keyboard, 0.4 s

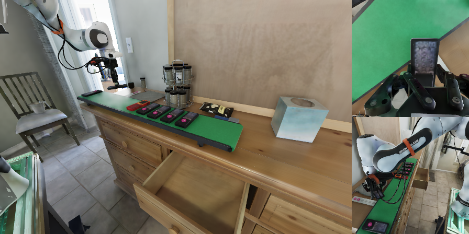R -397 230 904, 4 100 2, -32 0 95, 53. Camera 335, -2 47 88, 100 4 0

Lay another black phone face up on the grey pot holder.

> d56 w11 e16 x40
